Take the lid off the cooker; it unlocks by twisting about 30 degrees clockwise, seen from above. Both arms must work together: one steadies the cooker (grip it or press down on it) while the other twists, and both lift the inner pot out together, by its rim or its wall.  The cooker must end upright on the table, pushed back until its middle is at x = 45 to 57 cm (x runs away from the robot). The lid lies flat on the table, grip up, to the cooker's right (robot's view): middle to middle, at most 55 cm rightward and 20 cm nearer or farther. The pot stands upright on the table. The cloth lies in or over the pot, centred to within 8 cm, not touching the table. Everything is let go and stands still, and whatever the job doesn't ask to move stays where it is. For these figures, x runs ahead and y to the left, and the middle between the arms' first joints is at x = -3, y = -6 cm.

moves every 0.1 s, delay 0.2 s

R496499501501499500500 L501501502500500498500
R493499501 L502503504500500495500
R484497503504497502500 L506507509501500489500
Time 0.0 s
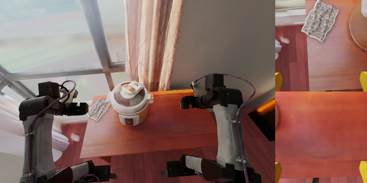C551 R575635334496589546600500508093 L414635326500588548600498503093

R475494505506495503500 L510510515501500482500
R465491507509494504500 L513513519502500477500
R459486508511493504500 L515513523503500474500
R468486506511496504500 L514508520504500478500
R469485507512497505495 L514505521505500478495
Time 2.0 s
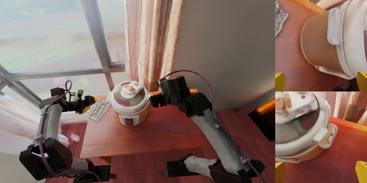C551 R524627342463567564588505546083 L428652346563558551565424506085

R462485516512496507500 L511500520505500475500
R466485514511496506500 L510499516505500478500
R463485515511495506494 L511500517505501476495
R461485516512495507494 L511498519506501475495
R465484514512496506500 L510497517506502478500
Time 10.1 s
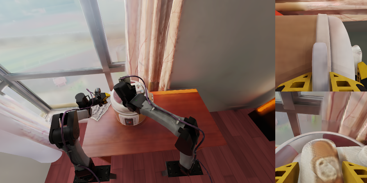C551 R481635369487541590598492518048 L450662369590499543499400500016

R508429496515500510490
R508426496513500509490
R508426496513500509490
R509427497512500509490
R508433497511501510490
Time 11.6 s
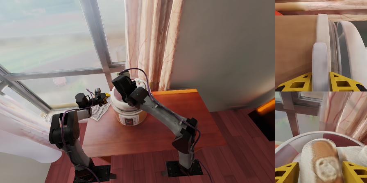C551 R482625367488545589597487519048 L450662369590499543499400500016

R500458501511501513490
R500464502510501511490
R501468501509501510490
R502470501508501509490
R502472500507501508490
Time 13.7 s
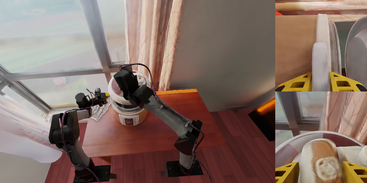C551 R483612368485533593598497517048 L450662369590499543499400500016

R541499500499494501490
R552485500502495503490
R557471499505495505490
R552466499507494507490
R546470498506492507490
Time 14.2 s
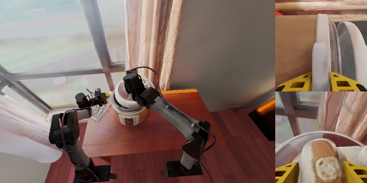C551 R496622369482542589597493523048 L450662369590499543499400500016

R528479497505492506490
R525487498503491504490
R525492498502489504490
R531493499502488504490
R526489498503491504490
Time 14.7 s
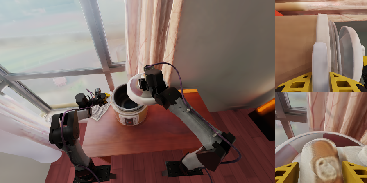C551 R513617369477541588596495527048 L450662369590499543499400500016

R527483497505491504490
R526482495505488504490
R530485494504486505490
R523486496504488504490
R523488496504488503490
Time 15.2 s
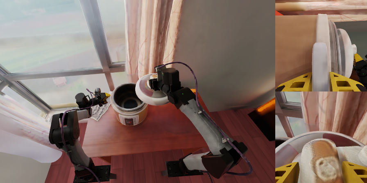C551 R529618369473542587595497531048 L450662369590499543499400500016

R522490494503486503490
R525493492502484504490
R518492492502486503490
R519493491501486503490
R517494489501483503490
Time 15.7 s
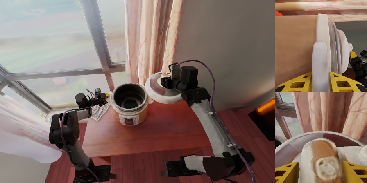C551 R546617371471541586594497533048 L450662369590499543499400500016

R521493489501481504490
R514492490501484504490
R514495492502483503490
R512498493501481504490
R516501494501478505490
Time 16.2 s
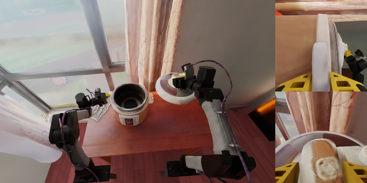C551 R561619370468543585593497537048 L450662369590499543499400500016

R510501496500481505490
R507512498500483505490
R501521497500483506490
R501529495499482507490
R498529497498483508490
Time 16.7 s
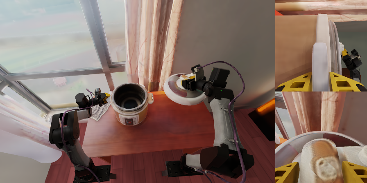C551 R573621369463542583590494543048 L450662369590499543499400500016

R495536498499486508490
R490540500500486508490
R487545498501486509490
R486530496501487509490
R487525497504488508490
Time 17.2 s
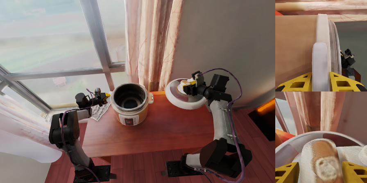C551 R577637369460546579588496547048 L450662369590499543499400500016

R486523498506488508490
R486531499506488508490
R485524496504488508490
R485525495503488509490
R485527497504488508490
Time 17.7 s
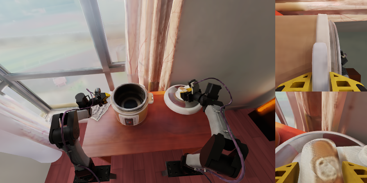C551 R577652369460547579588497547048 L450662369590499543499400500016

R486536498505488508490
R485531497503489509490
R485536497501489510490
R486536497502489509490
R486540498503489509490
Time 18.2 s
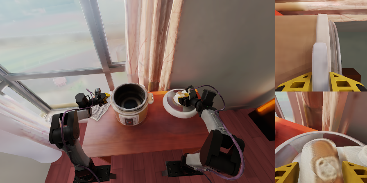C551 R577664368460546579588495547048 L450662369590499543499400500016

R486532497502489509490
R485534495501489510490
R485535495502489509490
R485527495503489509490
R484527493501489509490
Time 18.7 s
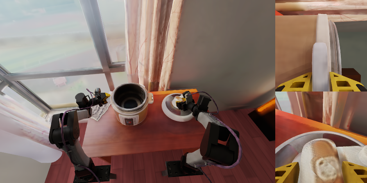C551 R577678369460545580588495547048 L450662369590499543499400500016

R484524492500489509490
R484522493500489508490
R484524492499489508490
R483519490499489508520
R483515489499489509520
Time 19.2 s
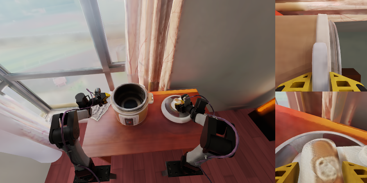C551 R577686370460545580588494548048 L450662369590499543499400500016

R483512488498490509518
R482529480487491512500
R482541475480493513500
R482546473477493514500
R484546474477494514500
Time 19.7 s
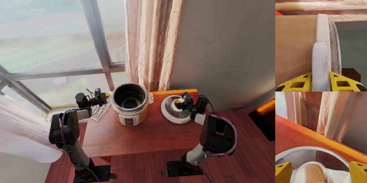C551 R577678374458532585585480549067 L450662369590499543499400500016

R487540473476495515500
R491533472474497515500
R494513470471497518500
R495493469470497521500
R494480472471497523500
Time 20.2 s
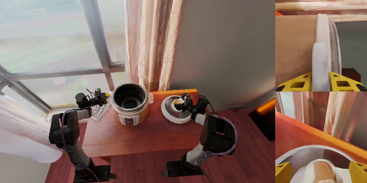C551 R576681371451535580583490555067 L450662369590499543499400500016

R490480472470496526500
R484493470466495529500
R482501468463495531500
R481500468462496532500
R481498469462496532500
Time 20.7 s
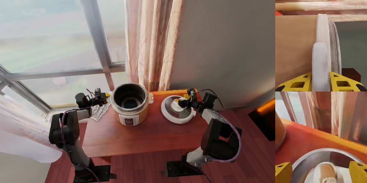C551 R577667369441536573580512559067 L450662369590499543499400500016

R481498470463496532500
R482500470462496532500
R483504471465497529500
R484506473468498525500
R485509475473499521500
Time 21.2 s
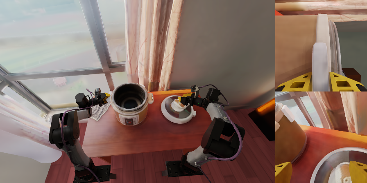C551 R576659366430534563571541557067 L450662369590499543499400500016

R487510478476499517500
R489510481478499515500
R490510482480500513500
R491510483481500512500
R490510483482500512500
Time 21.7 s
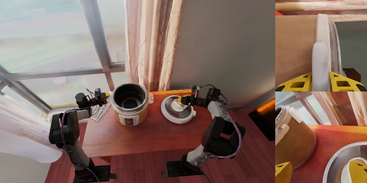C551 R574659364427534559567550555067 L450662369590499543499400500016

R491509483482500511500
R492509485484500510500
R493507486486500508500
R493506487488500506500
R494504489490500505500
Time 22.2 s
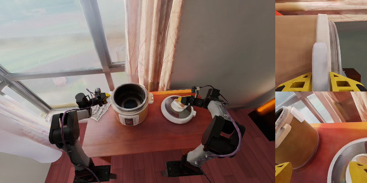C551 R573660363425534557564558551067 L450662369590499543499400500016

R495503491492500504500
R496502494495500503500
R497502496497500502500
R498501497
R499501498
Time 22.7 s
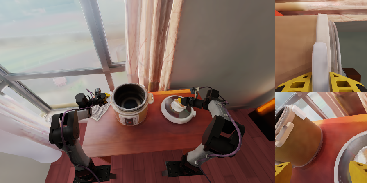C551 R572661360423535554562564546067 L450662369590499543499400500016

hold
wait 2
R496500499499499501500
R493500499497499503500
R483500499493499508500
R473500499489498512500
